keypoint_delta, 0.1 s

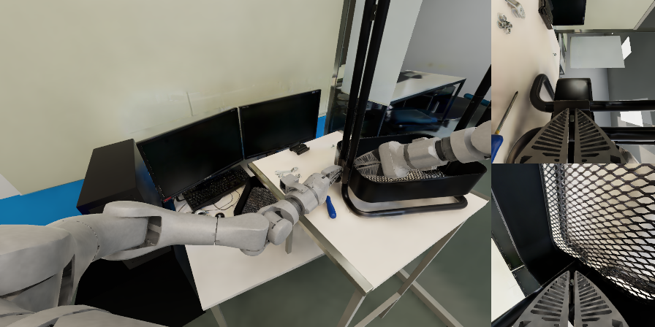R 326 442 545, -49 63 60, 1 69 -72, 7. L 280 445 547, 76 3 65, 2 -100 2, 8. Base. Head 13 36. Camera 547, -5 58 81, 100 9 0

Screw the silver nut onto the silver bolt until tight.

R498497501500505494500498502 L500500500500505500500496500 B500500500 E501500
